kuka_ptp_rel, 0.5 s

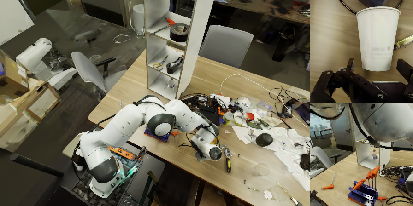R joints -25 52 -25 -104 76 141 61, 446 -461 63, 38 9 -92, 21 -98 -1, 78. Camera -58 -324 1236, 48 26 -83, 49 -87 1

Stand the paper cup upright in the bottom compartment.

PTP_REL {A1 1.32, A2 5.16, A3 1.07, A4 5.91, A5 -0.25, A6 1.40, A7 4.33}
